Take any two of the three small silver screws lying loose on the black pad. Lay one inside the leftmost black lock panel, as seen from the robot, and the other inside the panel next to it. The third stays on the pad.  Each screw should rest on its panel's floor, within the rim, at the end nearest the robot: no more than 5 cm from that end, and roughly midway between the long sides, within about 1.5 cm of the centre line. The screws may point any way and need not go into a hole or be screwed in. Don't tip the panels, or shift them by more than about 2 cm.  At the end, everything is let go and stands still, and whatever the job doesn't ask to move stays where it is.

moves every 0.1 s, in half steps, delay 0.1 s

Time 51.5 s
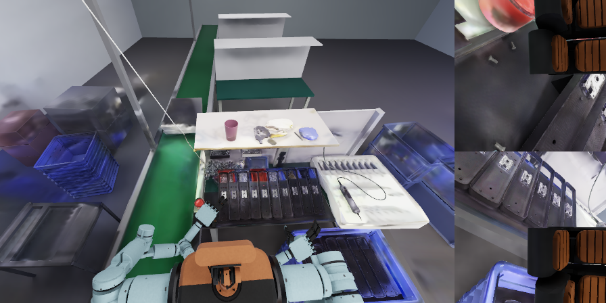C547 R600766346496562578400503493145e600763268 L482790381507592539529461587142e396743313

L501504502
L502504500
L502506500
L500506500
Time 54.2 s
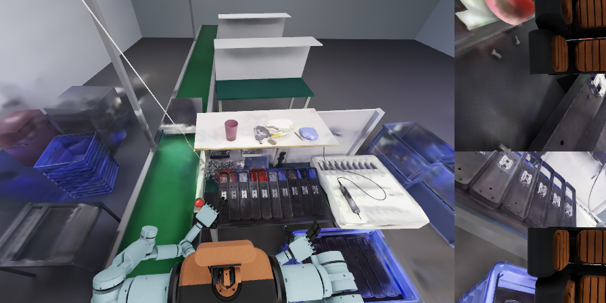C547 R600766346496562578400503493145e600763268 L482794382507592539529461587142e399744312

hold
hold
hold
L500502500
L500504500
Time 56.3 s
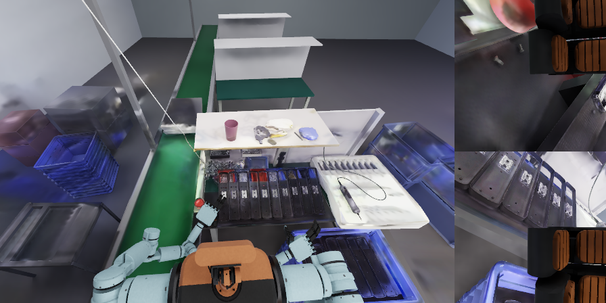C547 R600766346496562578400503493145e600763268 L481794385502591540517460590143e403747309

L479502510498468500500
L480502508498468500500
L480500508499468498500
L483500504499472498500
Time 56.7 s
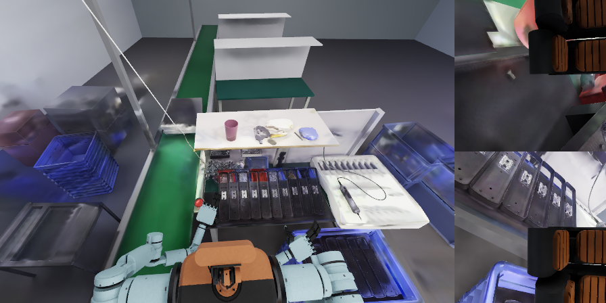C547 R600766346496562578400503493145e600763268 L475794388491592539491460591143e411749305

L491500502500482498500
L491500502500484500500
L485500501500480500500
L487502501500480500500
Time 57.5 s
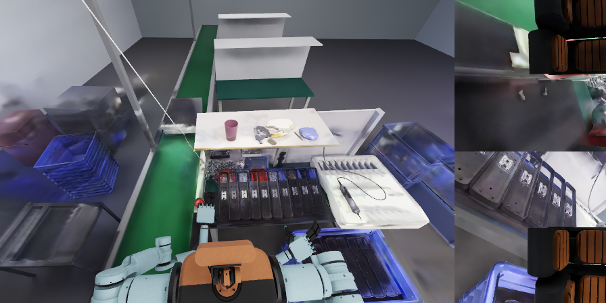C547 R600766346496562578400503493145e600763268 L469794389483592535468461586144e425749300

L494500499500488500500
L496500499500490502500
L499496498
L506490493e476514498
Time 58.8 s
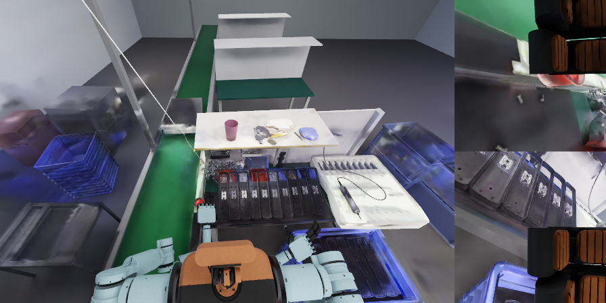C547 R600766346496562578400503493145e600763268 L469790386479593530461464585115e424749299

L502478484483508494500
L502486490489506495500
L501488488487506495500
L503486480478508497500
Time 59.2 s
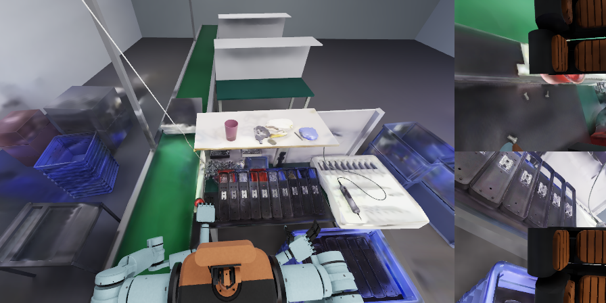C547 R600766346496562578400503493145e600763268 L470787383482596522464473590106e414751301

L503488486482506496500
L504490484483506494500
L504490476475510494500
L501492486484506496500
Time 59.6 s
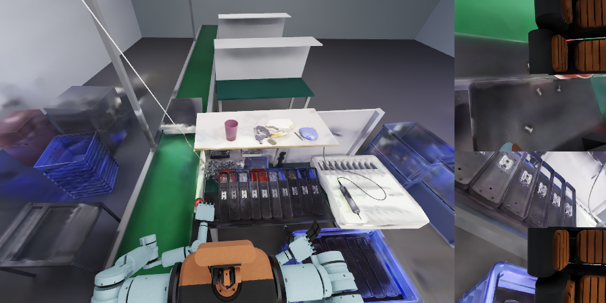C547 R600766346496562578400503493145e600763268 L471785378486599503470493595107e405750304

L503494486485506494500
L505498479475510494500
L501496488484506496500
L500500490488504497500
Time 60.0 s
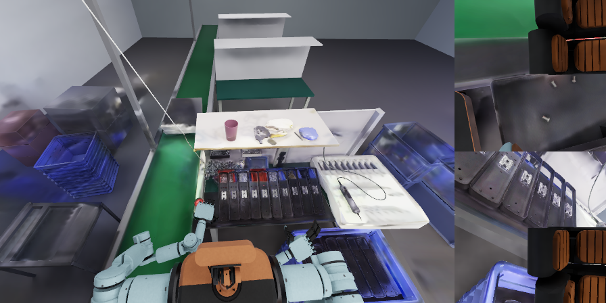C547 R600766346496562578400503493145e600763268 L471784375489599492475505597107e400748307

L504506484482508498500
L503502486482508496500
L501504488484504496500
L501508488488504497500
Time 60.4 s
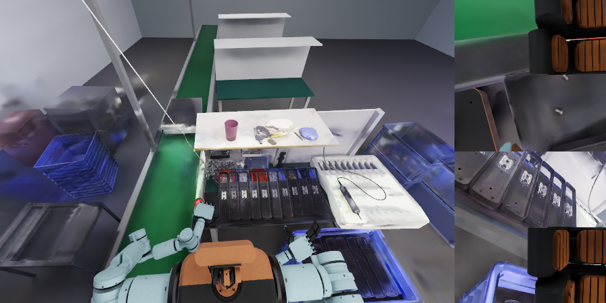C547 R600766346496562578400503493145e600763268 L472786371490597479480519596107e397746310

L502508490490504498500
L502508492490504500500
L501506494492504498500
L501506494492502498500
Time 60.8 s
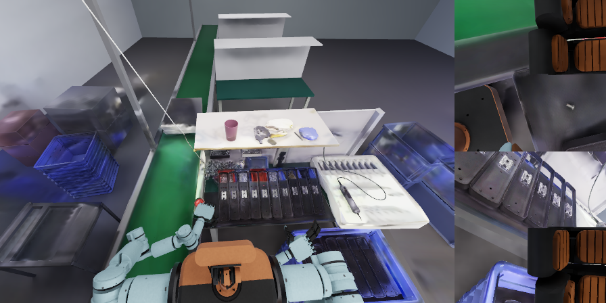C547 R600766346496562578400503493145e600763268 L472788369491596472484526595107e396745311

L499506496
L499506498
L499508498
L500506498
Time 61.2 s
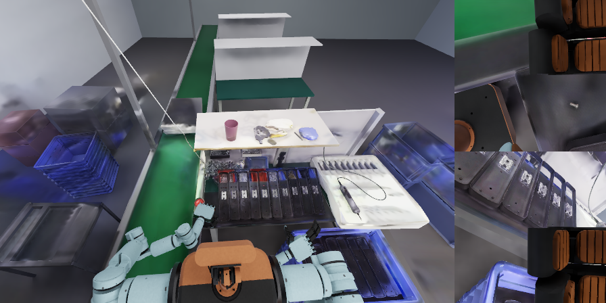C547 R600766346496562578400503493145e600763268 L472788369491595471484528595107e395744311

L500506500
L500506500
L499506498
L500506498
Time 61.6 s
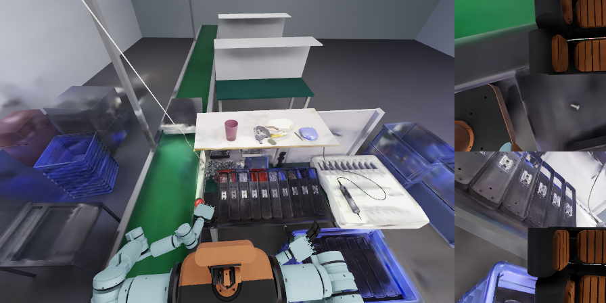C547 R600766346496562578400503493145e600763268 L472789369491595471484528595107e395745311

L500504498
L500504498
L500504500
L498504500
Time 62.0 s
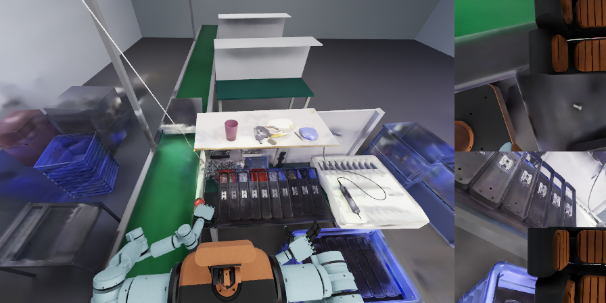C547 R600766346496562578400503493145e600763268 L472790369491595471484528595107e395745310

L499506498
L500506498
L500504500
L500504500
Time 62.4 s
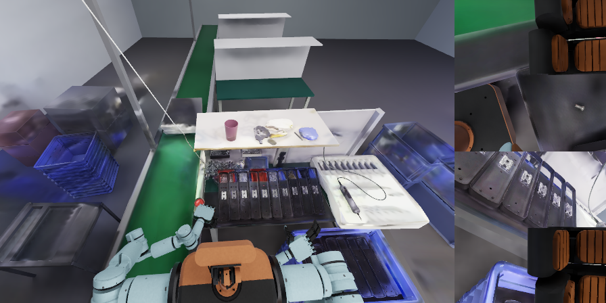C547 R600766346496562578400503493145e600763268 L472791369491595471484528595107e395746310

hold
hold
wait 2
L500504500
L500508502
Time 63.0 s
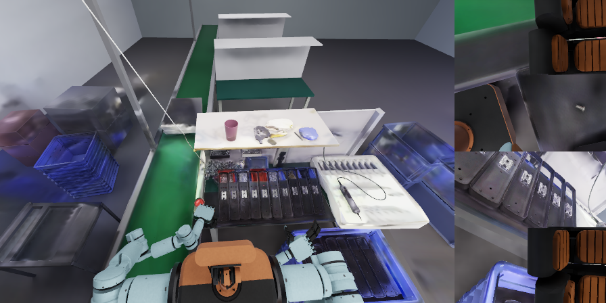C547 R600766346496562578400503493145e600763268 L472792369491595471484528595107e395746310

L500508502
L500508502
L500506502
L500506500
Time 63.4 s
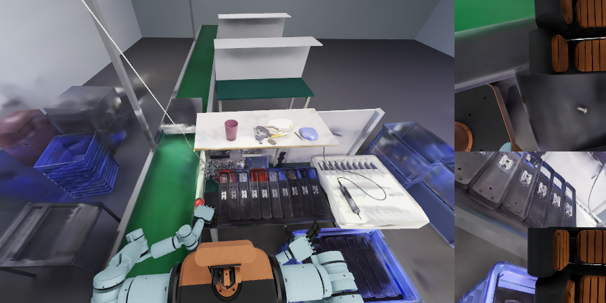C547 R600766346496562578400503493145e600763268 L472794369491595471484528595107e395746309

L500506500
L500506498
L500504498
L500504500
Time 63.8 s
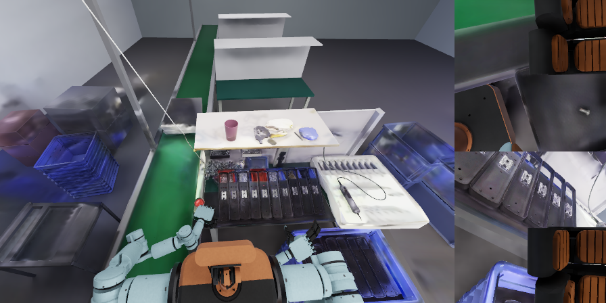C547 R600766346496562578400503493145e600763268 L471795369491595471484528595107e395746309

L498504500
L499504498
L500506498
L500504500
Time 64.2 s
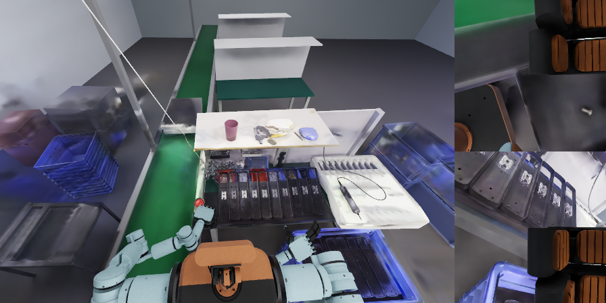C547 R600766346496562578400503493145e600763268 L471796369491595471484528595107e395747309

L500504500
L500504498
L499504498
L498506500
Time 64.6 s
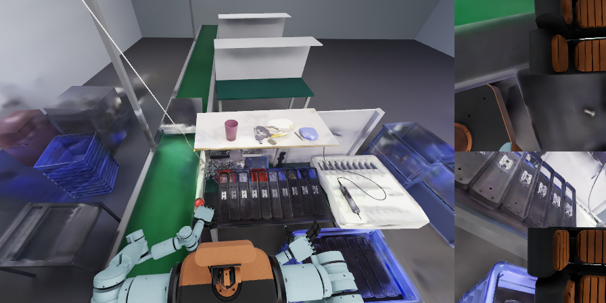C547 R600766346496562578400503493145e600763268 L471797368491595471484528595107e395747308

hold
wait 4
L500502500
L500504500
hold
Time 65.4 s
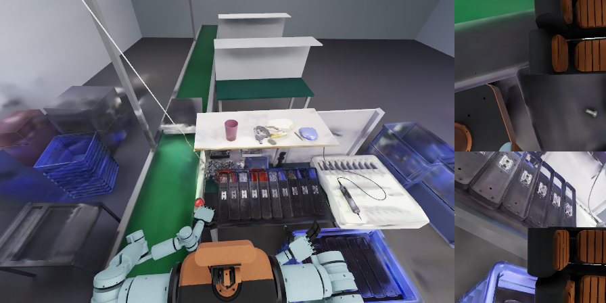C547 R600766346496562578400503493145e600763268 L471798369491595471484528595107e395747308

hold
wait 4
L500504500
hold
hold
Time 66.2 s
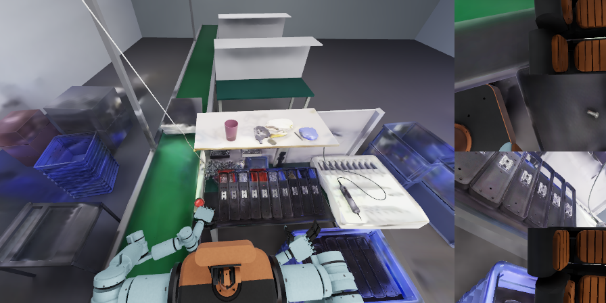C547 R600766346496562578400503493145e600763268 L471798369491595471484528595107e395747308

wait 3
L502500500
L502504500
hold
hold
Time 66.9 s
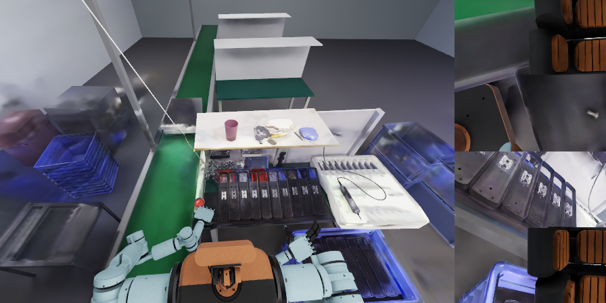C547 R600766346496562578400503493145e600763268 L471799369491595471484527595107e395747308

hold
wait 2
L500496500
L500492500
L496494489
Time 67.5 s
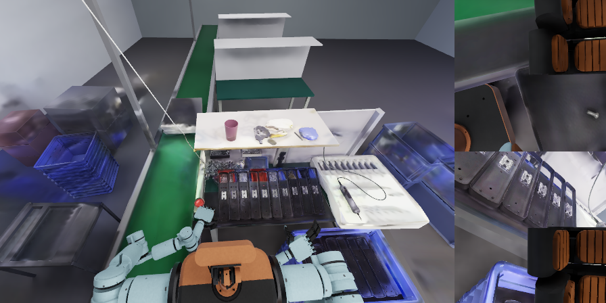C547 R600766346496562578400503493144e600763268 L471798369491595471484528595107e395748307

L492498480
L500498475500496500500
L506500475500490500500
L508500485500494500500
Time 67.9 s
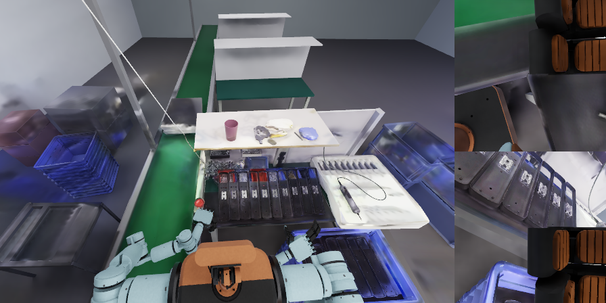C547 R600766346496562578400503493144e600763268 L470798364492595470480528594108e396749306

L508500483500494500500
L509500478500488498500
L508500485500492498500
L508500483500494500500
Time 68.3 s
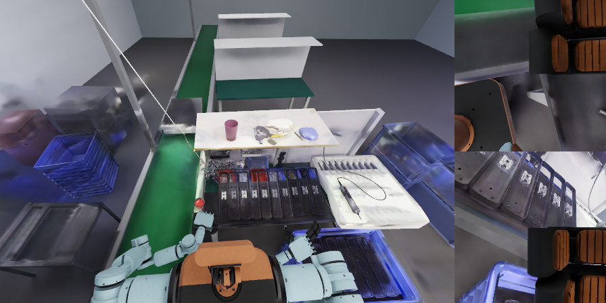C547 R600766346496562578400503493144e600763268 L472798360494595470475528593108e400752302

L509500478500490500500
L508500485498494500500
L507500487500494500500
L508500483500490500500
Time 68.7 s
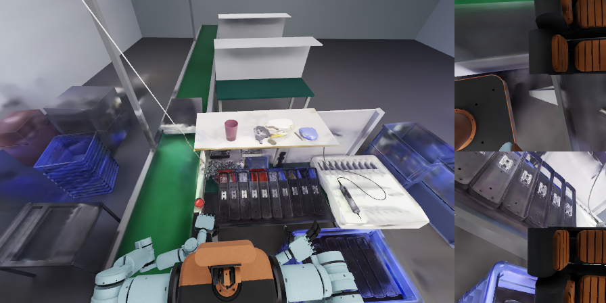C547 R600766346496562578400503493144e600763268 L473798357496595470469527591109e404753300

L510500484500492500500
L509498486500494500500
L508498485500494500500
L507500487500494500500
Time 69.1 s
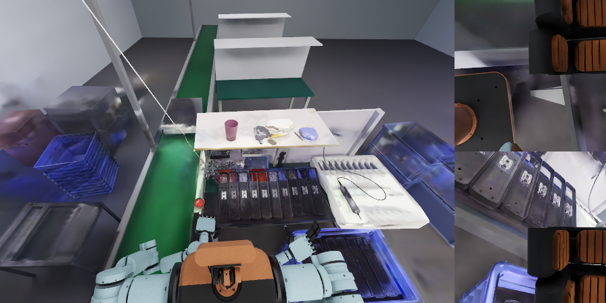C547 R600766346496562578400503493144e600763268 L475798354497595470464527589110e409754298

L507500487500494500500
L505496497
L503494505
L501484506
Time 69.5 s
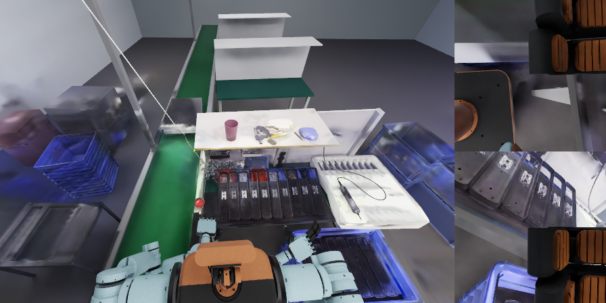C547 R600766346496562578400503493144e600763268 L476798352498595469461528588110e411754297

L501476506
L502474509
L501480506
L501490504
